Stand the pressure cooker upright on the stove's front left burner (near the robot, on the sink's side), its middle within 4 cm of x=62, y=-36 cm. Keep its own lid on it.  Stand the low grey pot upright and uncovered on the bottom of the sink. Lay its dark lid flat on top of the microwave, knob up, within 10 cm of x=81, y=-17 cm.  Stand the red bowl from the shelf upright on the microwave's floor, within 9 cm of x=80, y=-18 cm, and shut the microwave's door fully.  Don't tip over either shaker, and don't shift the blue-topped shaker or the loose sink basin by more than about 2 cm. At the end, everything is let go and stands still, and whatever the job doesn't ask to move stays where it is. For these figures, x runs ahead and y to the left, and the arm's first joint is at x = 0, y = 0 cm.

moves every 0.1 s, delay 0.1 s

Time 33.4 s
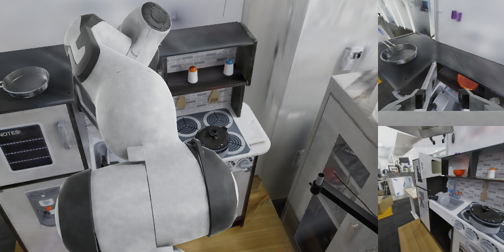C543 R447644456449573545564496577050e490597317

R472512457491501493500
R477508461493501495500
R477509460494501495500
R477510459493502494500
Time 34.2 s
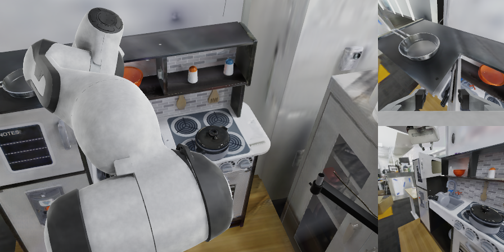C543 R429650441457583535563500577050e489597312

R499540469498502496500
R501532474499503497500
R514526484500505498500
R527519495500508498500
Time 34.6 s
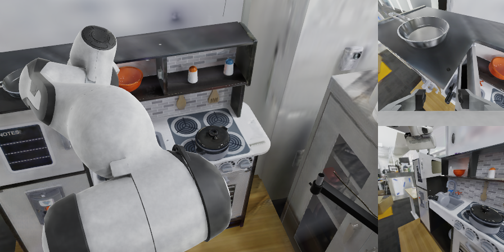C543 R427662436459586531564502577050e488597311

R531514500501508498500
R539509507500510498500
R543506513500511497500
R541504515500511497500
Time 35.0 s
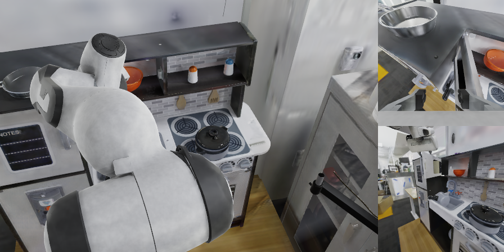C543 R434664438462586534568502573050e489597312

R540503521499513497500
R538503526499515497500
R532502528499514497500
R529502535498514497500
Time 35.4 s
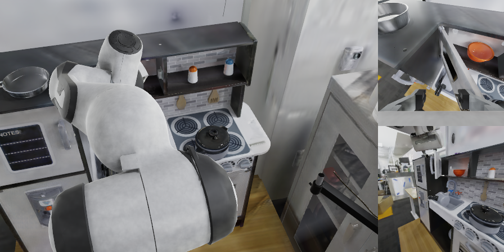C543 R446665444468587537577501564050e490597313

R528502540498515497500
R525502539498514497500
R522502542498513498500
R520502545497513498500
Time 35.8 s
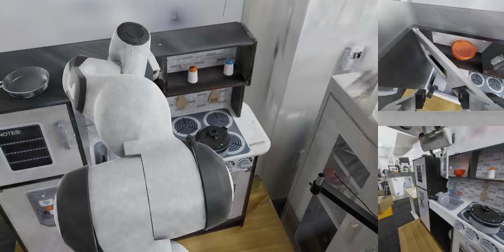C543 R454665454474588540585501553050e489598320

R517501542497512498500
R513500545497513497500
R510500545497512497500
R507499544497512497500
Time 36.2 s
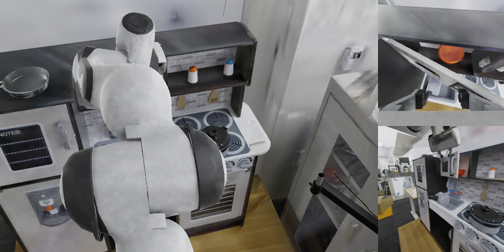C543 R458665466479589541590501543050e487602330

R505499533498509498500
R504499529498507498500
R502498524499506497500
R502497521499506497500
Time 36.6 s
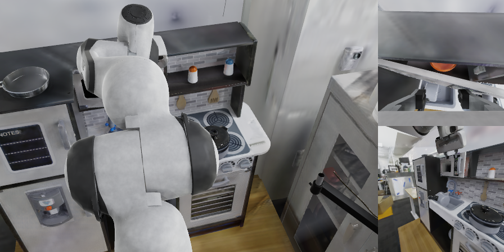C543 R459666476482590541593502536050e485606339

R501496519499506497500
R501497516499505497500
R501497514499505497500
R501497513499504497500
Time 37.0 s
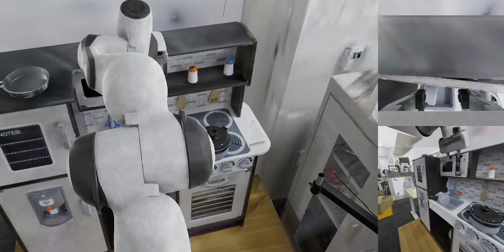C543 R459666482484590540595502532050e485608344

R500497512499504497500
R500497512499504497500
R500497510500504497500
R500497507500503497500
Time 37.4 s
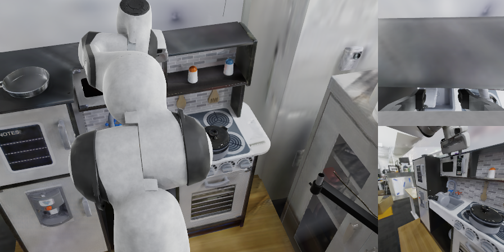C543 R459666485485591540596503530050e484610347

R500497505500502497500
R501497505501502497500
R500497505501502497500
R501497505501502497500
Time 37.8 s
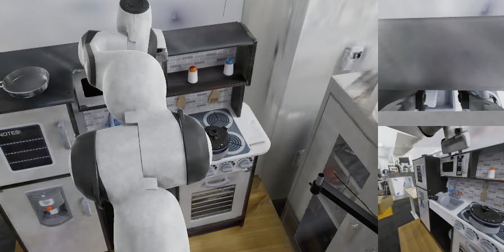C543 R459666485486591539596503529050e484611347

R501497505501501497500
R501496504
R501496504
R501496504
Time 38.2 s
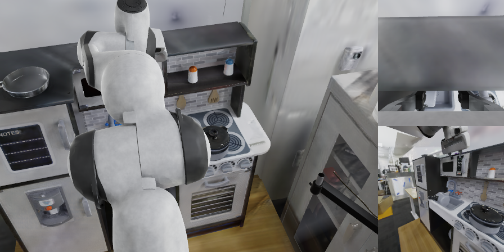C543 R459666485487591539596501528050e483611347

R501496504
R505495490502501499516
R509494476502501499516
R514493462502501499510
R514495462
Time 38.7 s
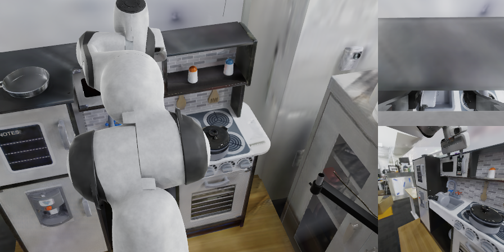C543 R459666484488591540596501528067e483610346

R520501455
R525508452501501500500
R530514452
R536521459502501500500
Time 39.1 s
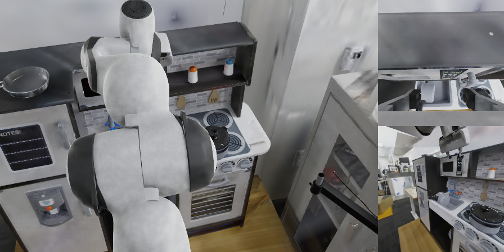C543 R465666478489591540597500525065e485607341

R539526467
R540529474502501501500
R539531479
R537531482502501503500
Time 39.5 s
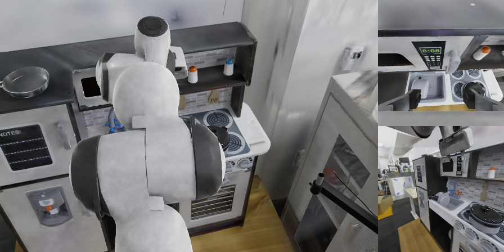C543 R476674473492591542597498523065e488604337

R536531485503501503500
R525522487503500503500
R525524490502501502500
R526526491502501502500
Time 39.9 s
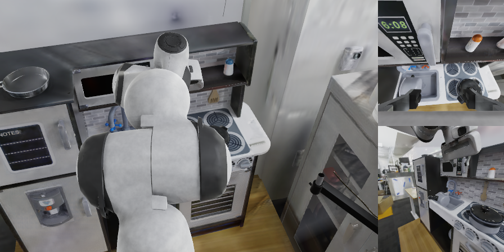C543 R487682472492590543598498521065e490605338

R531530493503501502500
R524525492502501502500
R527526492502501502500
R528527492502502503500
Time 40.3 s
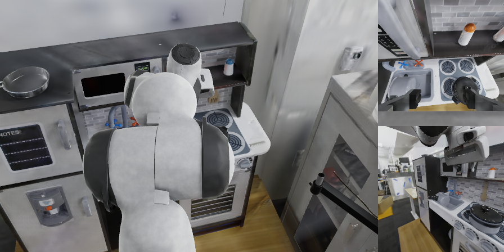C543 R496689473493589544598498520065e491606341

R532530493503502503500
R524524492503501502500
R524525492503501501500
R525526493503501502500
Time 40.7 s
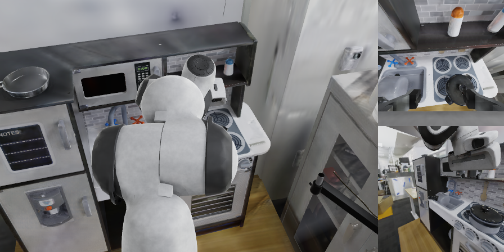C543 R505697473493589545598499518065e493608344

R529529493503502502500
R523523492502501502500
R524525494502502501500
R524526496503502502500
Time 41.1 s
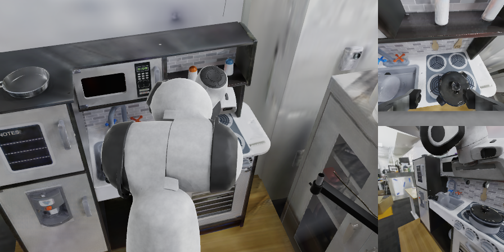C543 R514704473494588546599499516065e496611348

R525527498503502502500
R521523499503501502500
R516522503
R510519506
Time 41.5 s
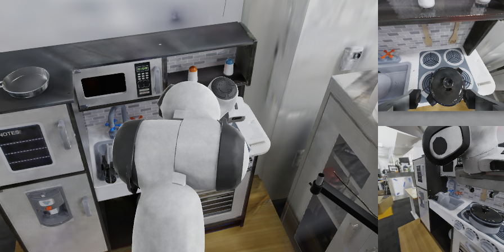C543 R521712473494588547599499514065e499614352

R505518507
R504516506
R504514505
R504511504
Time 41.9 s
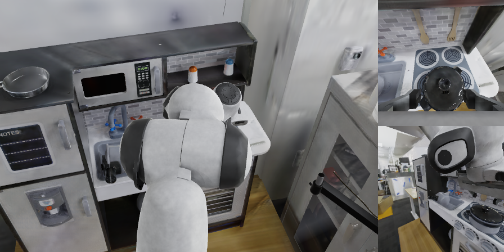C543 R523718475493588547599500514065e501617356

R503508503
R503507502
R503507502
R502507501
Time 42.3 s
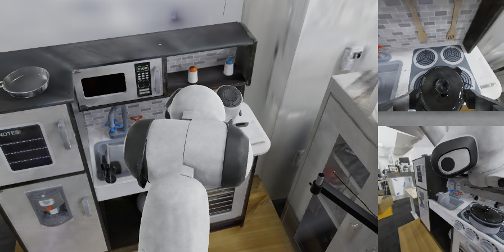C543 R525721476493588547599500514065e502620358

R502505500
R501502499
hold
R499499498
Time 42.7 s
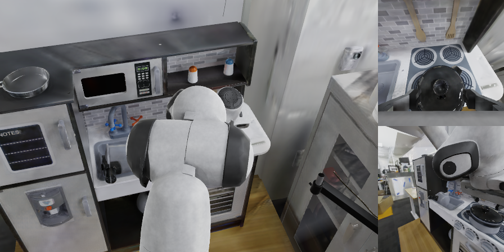C543 R525723477493588547599500514065e502621359

R499498498
R499499497
R499499497
R500500496
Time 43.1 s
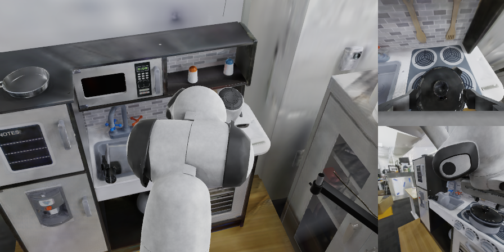C543 R525722478493587549599500514065e503621359

R499500496
R499500496
R499500496
R499500496
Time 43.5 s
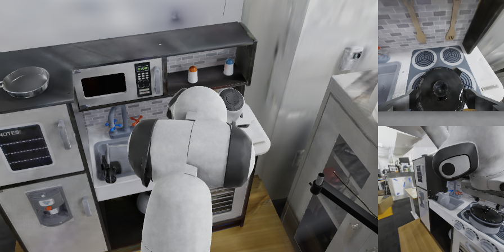C543 R525722477492587549599501514065e503621359

R499499497
R499498498
R499498498
R499497498
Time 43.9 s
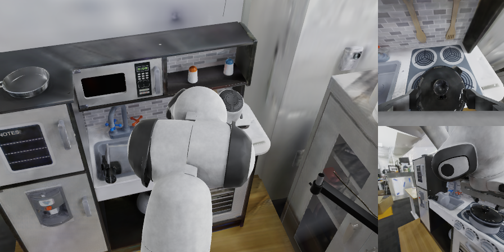C543 R525723477493587549599500514065e503621359

R499497498
R499497498
R499498499
R499498499
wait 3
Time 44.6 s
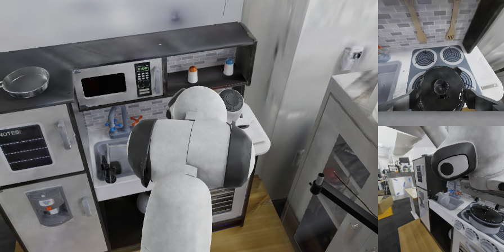C543 R525722477493587549599500514065e503621359

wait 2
R499506504
R499511506
R499515509
R499517510
R500518512
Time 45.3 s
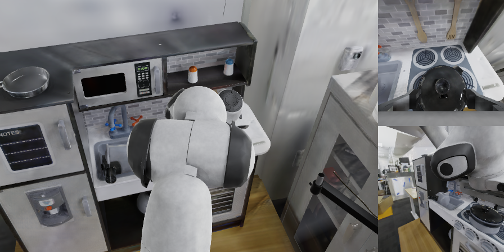C543 R524723476492587549599501514065e503621359

R501518514
R502517516
R503516518
R503515519
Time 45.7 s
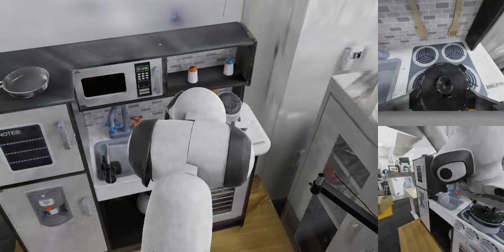C543 R524726476492588548599501515065e503622360

R503512518
R504510517
R504508516
R504507515
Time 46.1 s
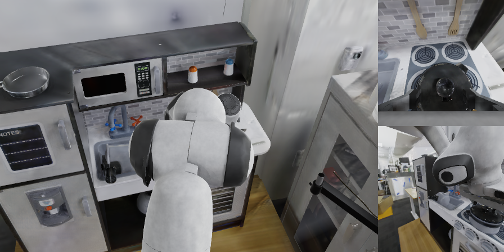C543 R523728477492587548599501515065e503623361

R503507514
R503507514
R503507513
R502506510
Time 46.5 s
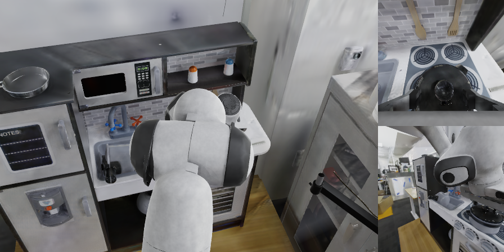C543 R524728479492587548599501514065e503624362

R501503506
R500500503
R500497500
R499496498
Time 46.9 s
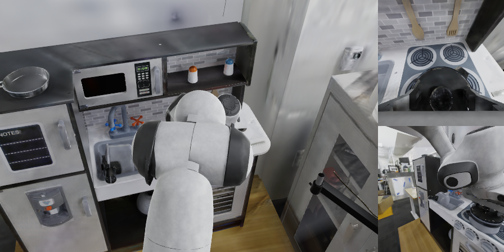C543 R524730482493587549599500514065e504627364

R499497497
R499498496
R499498496
R500498496
R500498496
R500498496
R500498496
R500498496
R499498496
R500499496
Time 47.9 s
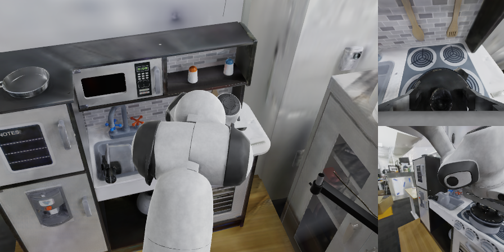C543 R524730482493587549599500514065e504627364

R500499497
R500500498
hold
hold
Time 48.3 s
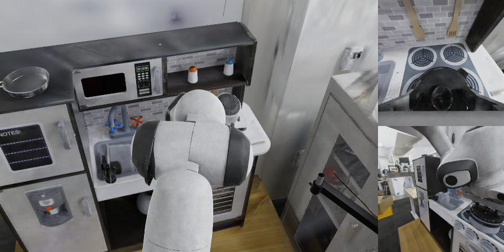C543 R524729481493587549599500514065e504626364

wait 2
R500500501500500500494
R500501501500500500494
R500500501500500500489
R500500501500500500489
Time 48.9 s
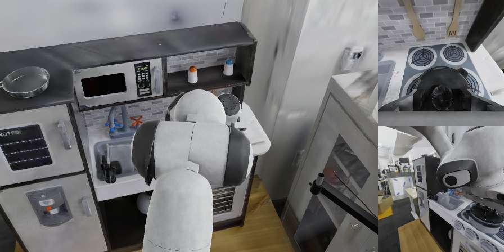C543 R524729481493587549599500514055e503626364

R500500501500500500494
R500500501500500500489
R500500501500500500489
R500500501500500500489
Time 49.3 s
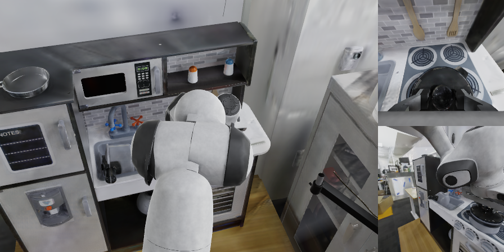C543 R524729481493587549599500514030e503626363

R500476498500500500489
R499452496500500500494
R490432492500499500489
R480420487499499500494
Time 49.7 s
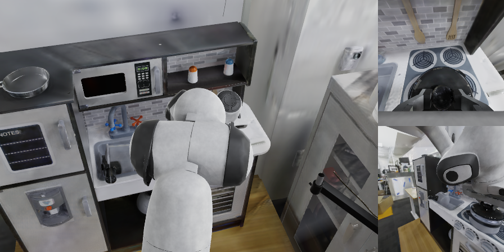C543 R524723481492586550599501514030e503623361

R469421481498498499494
R461426477497497498494
R459432475497497498504
R459436475498497498500
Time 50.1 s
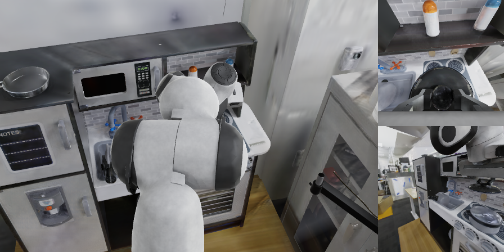C543 R515699479490586551599501517030e498613350

R461437476498497498500
R463437477498497498500
R464436478498497498500
R464435479498497498500
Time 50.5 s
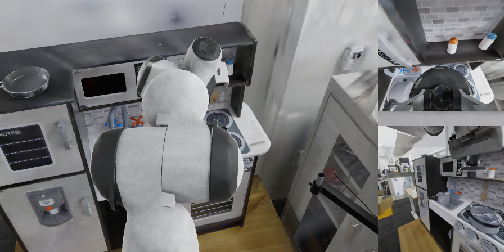C543 R502678474488586550598502521030e494605338

R464435480498497497500
R464435482499497497500
R460437493499498497500
R457439504499498497500
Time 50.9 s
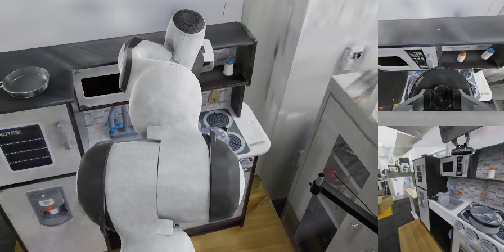C543 R490658468485586549597502525030e493600327

R459454519499499497500
R463469531499499497500
R468481539499500497500
R479493539499501496500
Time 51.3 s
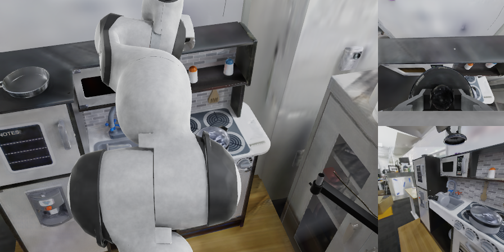C543 R476643468483586548596503528030e491600325

R482501545499501496500
R482505550499502496500
R479505554500502496500
R482504548500502496500
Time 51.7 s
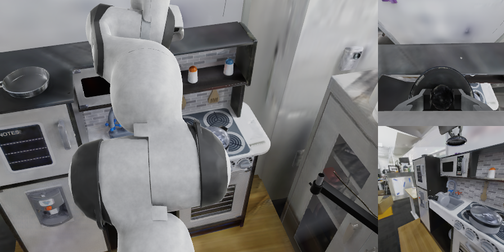C543 R469642477483586547596503529030e489603334

R480504549500502496500
R480505550500502497500
R480504551500502497500
R483505547500502496500
